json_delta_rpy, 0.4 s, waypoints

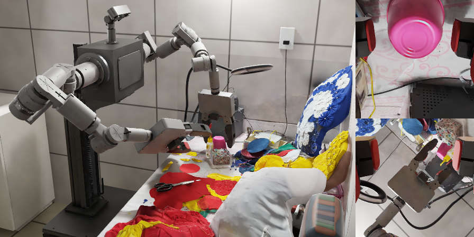R 492 -205 236, 37 87 -34, -72 4 -69, 106. L 493 197 61, 5 20 -98, -98 21 -1, 106. Camera 939 -1679 890, -32 88 -34, 94 34 0

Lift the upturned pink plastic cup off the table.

{"right": {"position": {"x": -0.9, "y": 2.8, "z": 2.9}, "rotation": {"roll": 0.2, "pitch": -0.3, "yaw": 0.3}}, "left": {"position": {"x": -0.5, "y": 0.9, "z": -5.6}, "rotation": {"roll": 0.3, "pitch": 0.1, "yaw": -0.3}}}
